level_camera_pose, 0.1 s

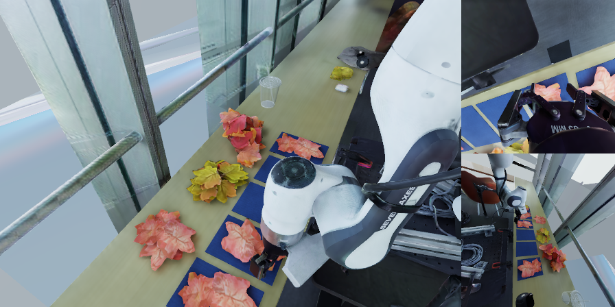R 108 666 313, 0 100 2, -77 1 -64, 81. Camera 682, 0 68 73, 100 0 0
R527666328500600502423501436081

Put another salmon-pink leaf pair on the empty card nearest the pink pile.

R527656328501600501423501436081
